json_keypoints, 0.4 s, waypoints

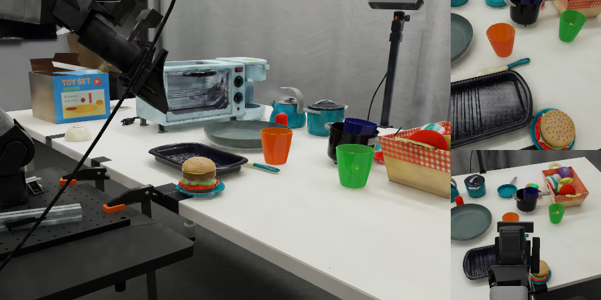R 276 -81 171, 76 -26 -60, -31 -95 2, 73. Camera -220 -892 328, 62 74 -26, 77 -64 0
{"arm": {"points": [185.2, -50.4, 242.4, 290.7, -37.2, 169.8, 262.0, -125.5, 171.4]}}

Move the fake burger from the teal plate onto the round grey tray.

{"arm": {"points": [164.3, -71.0, 208.7, 272.3, -74.3, 138.8, 230.1, -157.0, 139.2]}}
